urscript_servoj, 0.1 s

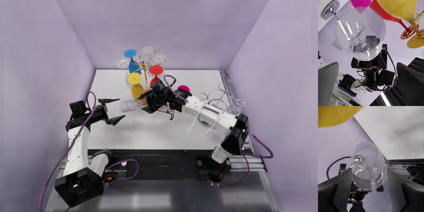R joints 52 98 92 -38 0 106, 267 103 257, 43 58 -69, -62 -36 -69, 56. L joints 22 54 41 -37 64 -86, 240 222 250, 60 -73 -34, 68 24 70, 91. Camera -110 11 858, 51 0 -86, 0 -100 0
servoj([0.9078, 1.7075, 1.5977, -0.6681, -0.0052, 1.8496]) # right
rq_move(98) # right
servoj([0.3795, 0.9421, 0.7168, -0.6430, 1.1116, -1.5021]) # left
rq_move(0) # left

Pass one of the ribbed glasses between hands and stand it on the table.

servoj([0.9098, 1.7051, 1.5955, -0.6736, -0.0042, 1.8525]) # right
rq_move(129) # right
servoj([0.3534, 0.9564, 0.6778, -0.5546, 1.1052, -1.5469]) # left
